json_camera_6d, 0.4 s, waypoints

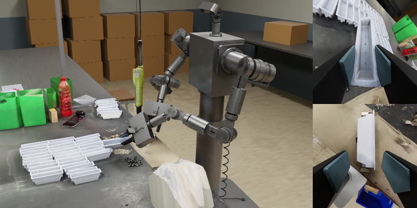R -18 137 1975, -25 96 -11, -90 -18 40, 52. L -158 175 1726, -82 49 29, -27 -79 55, 28. Camera 871, 0 -94 -34
{"right": {"position": [-0.018, 0.137, 1.975], "rotation": [-0.361, -0.196, -0.912, -0.899, -0.185, 0.396], "gripper": 0.052}, "left": {"position": [-0.158, 0.175, 1.726], "rotation": [-0.498, -0.374, -0.782, -0.271, -0.790, 0.550], "gripper": 0.028}}

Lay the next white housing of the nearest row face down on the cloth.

{"right": {"position": [-0.018, 0.137, 1.975], "rotation": [-0.367, -0.195, -0.910, -0.898, -0.182, 0.401], "gripper": 0.052}, "left": {"position": [-0.114, 0.139, 1.719], "rotation": [-0.465, -0.155, -0.872, -0.172, -0.950, 0.261], "gripper": 0.023}}
